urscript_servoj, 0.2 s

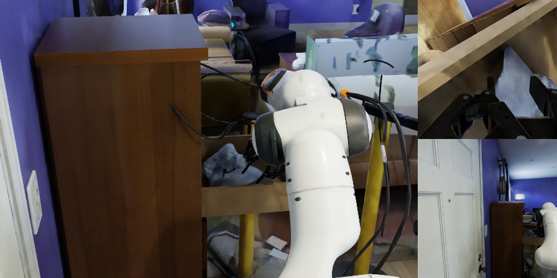R joints -75 40 -17 -79 47 105 -5, 694 166 -20, -10 55 -83, 22 83 52, 46. Camera -639 126 749, 89 11 -44, 12 -99 0
servoj([-1.3121, 0.6921, -0.2962, -1.3822, 0.8180, 1.8240, -0.0841])
rq_move(121)

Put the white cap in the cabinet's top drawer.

servoj([-1.3237, 0.7060, -0.3167, -1.3163, 0.7894, 1.7464, -0.0815])
rq_move(113)
